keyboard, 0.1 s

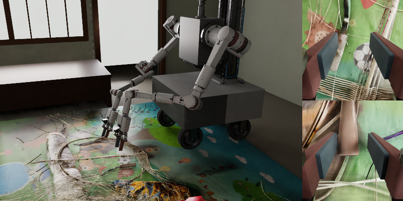R -327 938 1836, -33 89 -32, -56 9 83, 38. L -186 832 1494, -20 97 -13, -53 1 85, 40. Camera 960, 0 34 94, 100 0 0

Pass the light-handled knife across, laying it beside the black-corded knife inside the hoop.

R> f1 x1 L> z2
